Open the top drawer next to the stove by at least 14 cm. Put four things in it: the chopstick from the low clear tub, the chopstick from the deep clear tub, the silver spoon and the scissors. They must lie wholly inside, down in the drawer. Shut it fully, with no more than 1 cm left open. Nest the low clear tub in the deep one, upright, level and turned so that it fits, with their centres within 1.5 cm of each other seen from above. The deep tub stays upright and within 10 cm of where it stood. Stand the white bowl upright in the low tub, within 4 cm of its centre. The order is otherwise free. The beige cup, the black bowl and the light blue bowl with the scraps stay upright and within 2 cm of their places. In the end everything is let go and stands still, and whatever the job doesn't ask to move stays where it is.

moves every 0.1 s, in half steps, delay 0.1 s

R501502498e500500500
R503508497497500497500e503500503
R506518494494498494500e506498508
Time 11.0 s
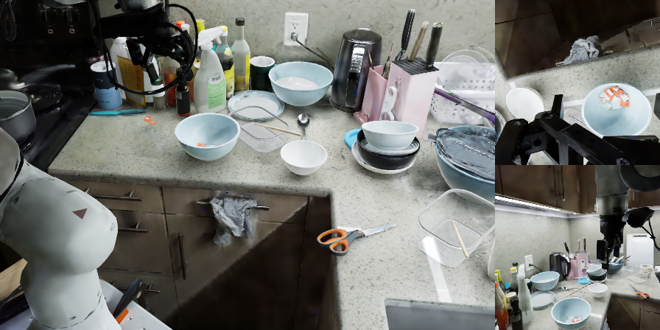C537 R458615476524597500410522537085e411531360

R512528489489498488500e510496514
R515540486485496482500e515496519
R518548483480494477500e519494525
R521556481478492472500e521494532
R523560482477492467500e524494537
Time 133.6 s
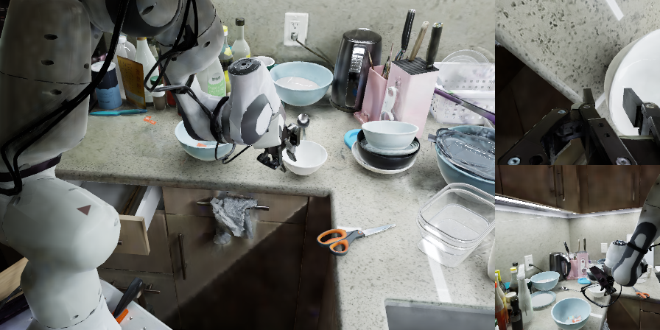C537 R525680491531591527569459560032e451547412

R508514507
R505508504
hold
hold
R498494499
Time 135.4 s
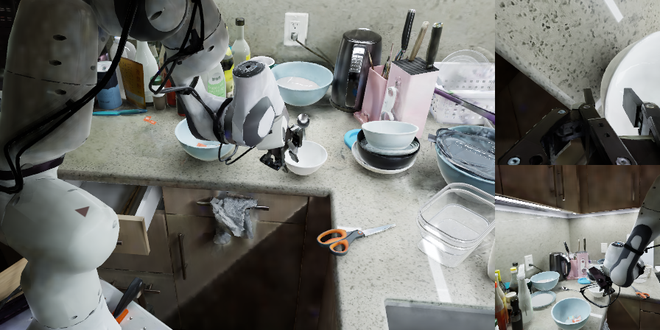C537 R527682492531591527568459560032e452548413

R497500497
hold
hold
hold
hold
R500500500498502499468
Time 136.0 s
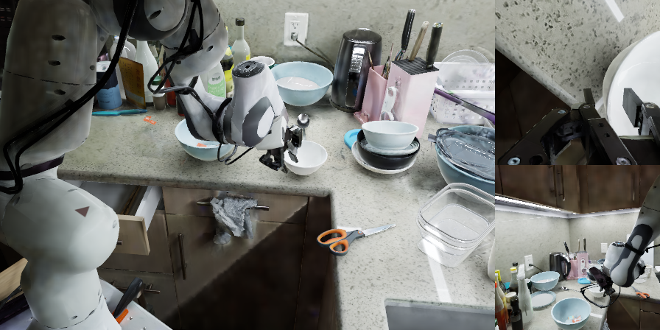C537 R526682492530591527569459560032e452548413

R500500500498500499468
R500500500498502499470
R501502498500502500480
R503502497500502500489
R503502497500502500495
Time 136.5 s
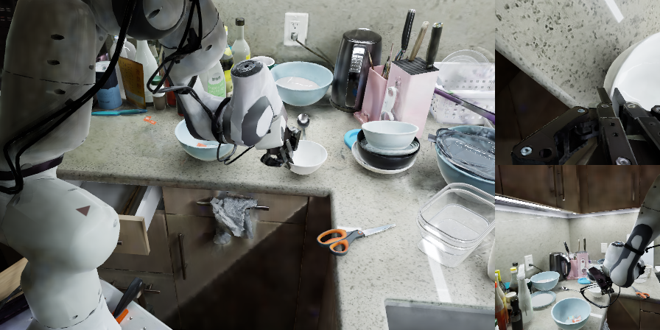C537 R526681492531591527568459561005e452548413

R503502497500502500495
R503502497500502500495
hold
hold
hold
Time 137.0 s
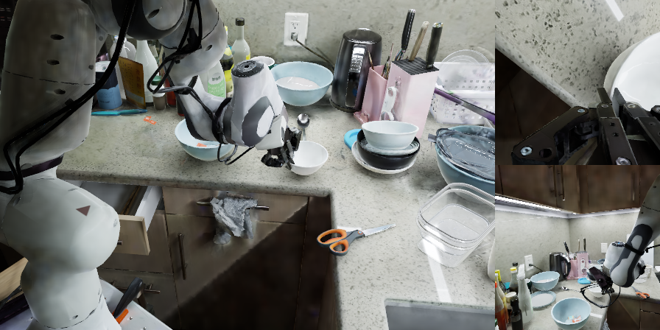C537 R526681492531591527568459560005e452548413

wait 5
R509458486
R519414473
R535376457
R547344444
R534372452
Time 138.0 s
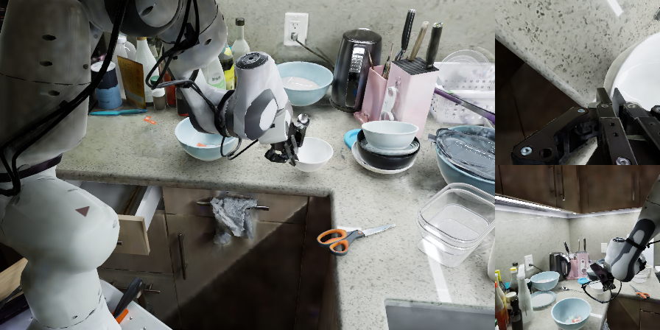C537 R530674489531591526570459559005e451545409

R542384442
R550398436502494501495
R561420434502494501496
R569432434500494500496
R572444439501494498496
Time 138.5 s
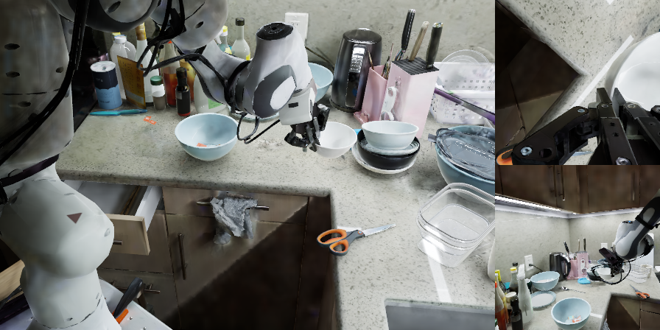C537 R540656477531591526571460558005e448537396

R551458464501494498496
R556466470503494499496
R562472470503492499496
R575472461503492499496
R569476469501494498496
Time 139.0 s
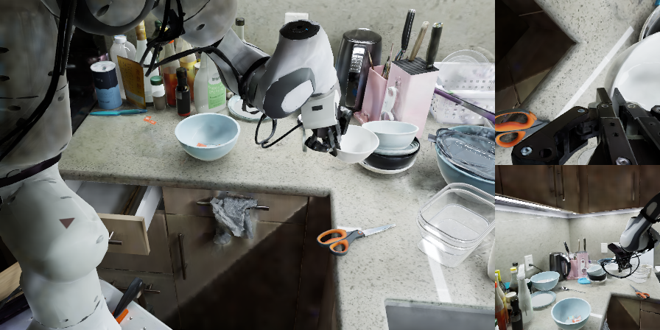C537 R550652466531592526571460558005e449536391

R575478469501494498496
R579482471501494498496
R589486465503494497496
R577488476501494496496
R583490472501494496496
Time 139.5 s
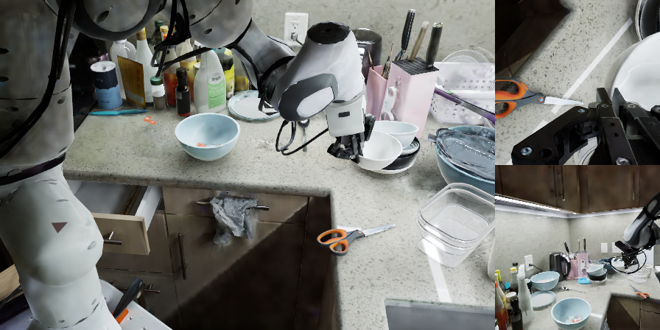C537 R561650456531592526570460558005e452537390

R584490472501494498496
R593488465503494499496
R579488475
R585488471503496497496
R587488471503494497496
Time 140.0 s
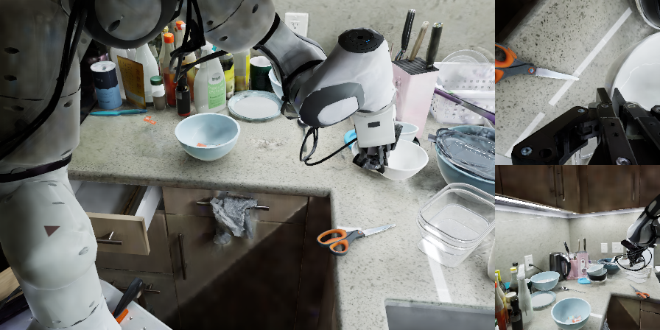C537 R572650447531592526570460559005e457539389

R595488465503494497496
R582490474503494497496
R585490471503494497496e552526487
R588490467503494499496e555528486
R596488462503494499496
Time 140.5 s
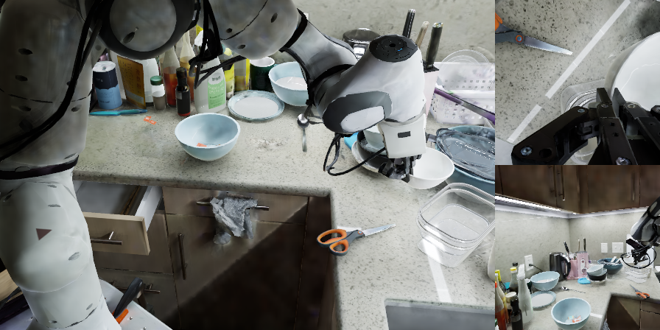C537 R583649439531591526570459559005e462541389

R586488469
R589492465501496496496
R591494466503496497496
R596496462503494497496
R583496472503494497496
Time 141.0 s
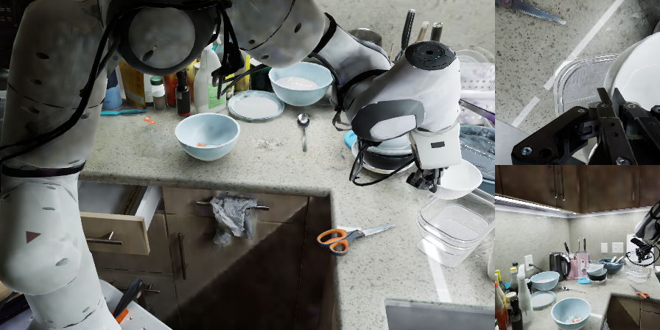C537 R595649430531592525570460559005e469545387

R572522479503494497496
R561548488505494497496
R549546499505494497496
R544554501506496496496
R541548505504496493496
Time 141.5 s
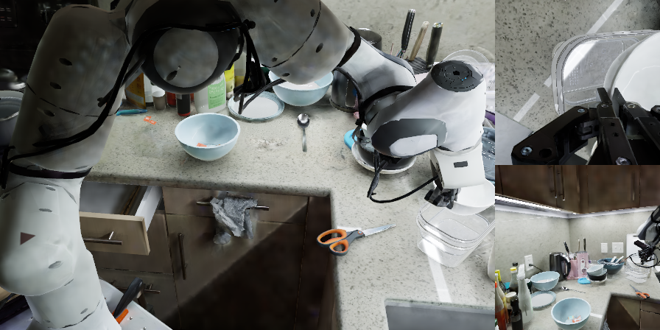C537 R601656425529592526571461559005e476550386

R536544505504496493496
R534536507504496493496
R534528505505498491496
R534520505505498491496
R534510505505498491496
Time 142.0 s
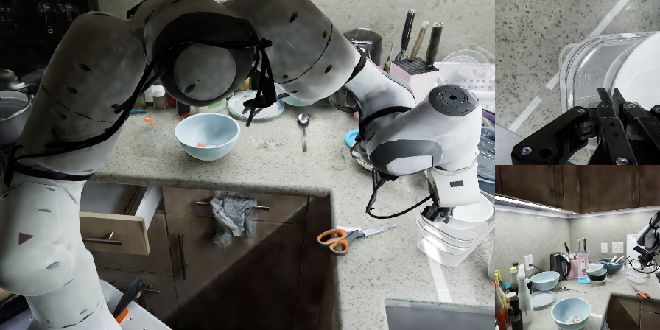C537 R602665425529592526571461559005e480554387

R530510505504496493496
R530510505504496493496
R530512505504496493496
R530514505504496493496
R529512507504496493496
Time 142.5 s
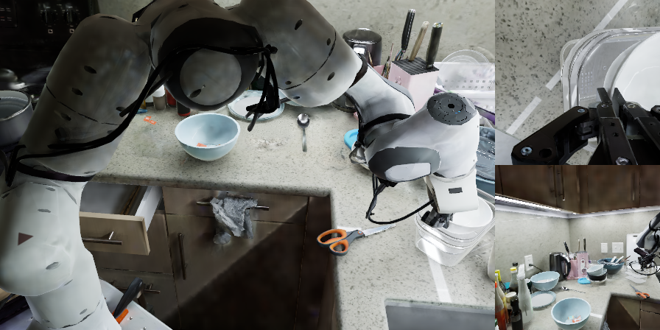C537 R603668425529592526570461559005e481556388

R528512505504498493496
R528512505504498495496
R526510504504498495496
R526510504504496495496
R526510504504496495496
R526510504504498495496
